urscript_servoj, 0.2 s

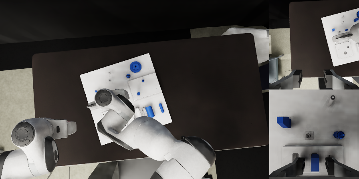R joints 30 40 9 -110 -11 150 79, 479 139 31, 0 0 -100, 21 -98 0, 36. L joints 1 -24 13 -151 8 128 55, 381 350 291, 1 2 -100, -3 -100 -2, 37. Camera 402 23 1285, 10 -1 -99, -10 -99 0
servoj([0.5244, 0.7039, 0.1545, -1.9232, -0.1889, 2.6153, 1.3772]) # right
rq_move(137) # right
servoj([0.0255, -0.4268, 0.2261, -2.6364, 0.1343, 2.2261, 0.9672]) # left
rq_move(136) # left

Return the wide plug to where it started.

servoj([0.5245, 0.7022, 0.1543, -1.9255, -0.1890, 2.6163, 1.3776]) # right
rq_move(225) # right
